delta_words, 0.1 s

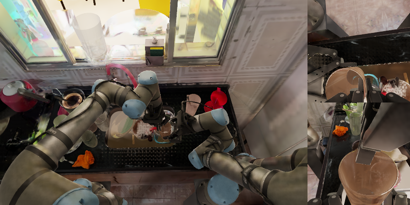R 38 892 399, -78 62 7, 8 -1 100, 64. L 6 844 401, 13 96 -26, -98 16 8, 7. Camera 1179, -2 84 55, 100 2 0

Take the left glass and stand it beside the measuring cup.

R left 1 down 1 close 41 L right 0 tipaway 0 close 7
